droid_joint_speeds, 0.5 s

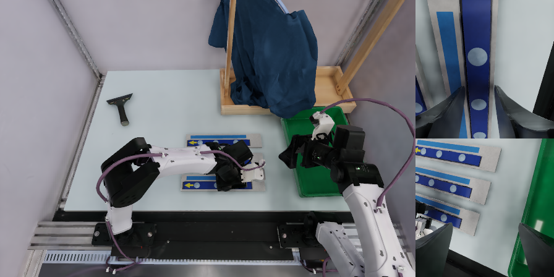R joints -5 45 38 -36 -27 -2, 226 -247 171, 69 40 -60, 28 -91 -29, 88. L joints -62 111 72 -33 9 25, 173 -40 31, 1 -34 -94, -100 -3 1, 37. Camera -126 11 858, 51 2 -86, 1 -100 -2

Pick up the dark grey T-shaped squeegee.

[0.00, 0.00, 0.00, 0.00, 0.00, 0.00, 0.00, 0.24, -0.21, 0.01, -0.28, -0.24, -0.23, 0.58]
